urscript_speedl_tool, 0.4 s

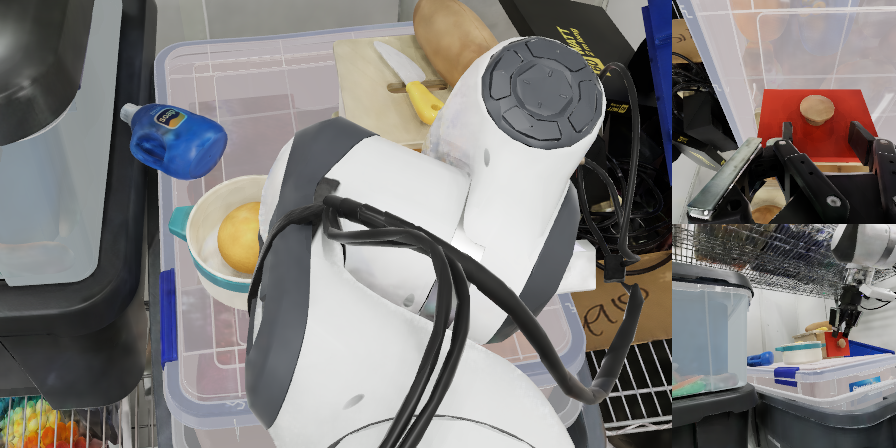R 96 671 544, -6 88 48, -99 0 -12, 55. Camera 1009, 0 79 61, 100 0 0

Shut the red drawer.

speedl(in_tool([-0.036, 0.000, 0.019, 0.00, 0.00, 0.00]), a=5)
rq_move(99)
